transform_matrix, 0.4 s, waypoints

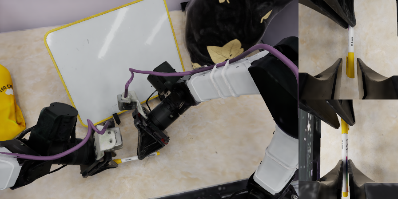R 179 -45 52, -30 80 -52, 87 1 -49, 9. L 173 23 57, 5 -82 -57, -100 -1 -6, 24. Camera -113 -7 717, 56 -12 -82, -20 -98 0
right matrix: 0.390 0.872 -0.298 0.179 0.596 0.008 0.803 -0.045 0.702 -0.490 -0.517 0.052; gripper: 0.009
left matrix: -0.043 -0.998 0.045 0.173 -0.568 -0.013 -0.823 0.023 0.822 -0.061 -0.567 0.057; gripper: 0.024

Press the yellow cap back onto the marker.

right matrix: 0.396 0.869 -0.296 0.178 0.601 -0.002 0.799 -0.048 0.694 -0.494 -0.524 0.051; gripper: 0.000
left matrix: -0.029 -0.998 0.049 0.172 -0.584 -0.022 -0.811 0.031 0.811 -0.052 -0.583 0.054; gripper: 0.028
